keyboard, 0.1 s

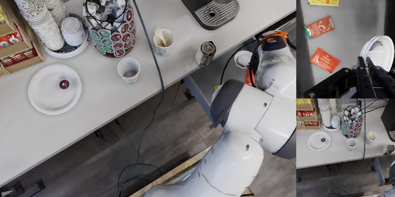R 461 1090 446, -22 91 34, -43 -41 81, 8. Camera 1086, 0 96 26, 100 0 0

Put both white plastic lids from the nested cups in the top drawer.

> f11 x1
